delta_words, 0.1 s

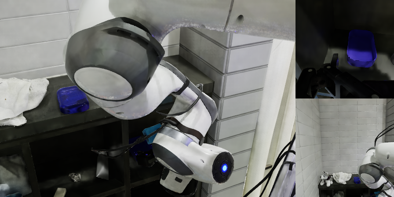R 13 653 801, -45 47 76, 86 -2 51, 88. Camera 441, 0 51 86, 100 0 0

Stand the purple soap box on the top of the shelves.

R down 13 away 8 tipaway 1 tipleft 2
